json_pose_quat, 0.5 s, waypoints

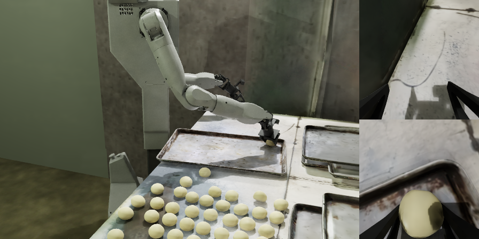R 668 -214 19, 34 41 -85, 76 -64 -1, 56. L 592 290 132, 77 6 -63, -4 -99 -14, 89. Base. Camera 62 -2170 881, 4 94 -34, 100 -4 0
{"right": {"position": [0.668, -0.214, 0.019], "rotation": [0.119, -0.872, -0.404, -0.248], "gripper": 0.056}, "left": {"position": [0.592, 0.290, 0.132], "rotation": [0.058, -0.903, 0.047, -0.424], "gripper": 0.089}, "base": [0.000, 0.000, 0.000]}

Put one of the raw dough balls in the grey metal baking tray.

{"right": {"position": [0.670, -0.215, 0.016], "rotation": [0.114, -0.874, -0.403, -0.248], "gripper": 0.054}}
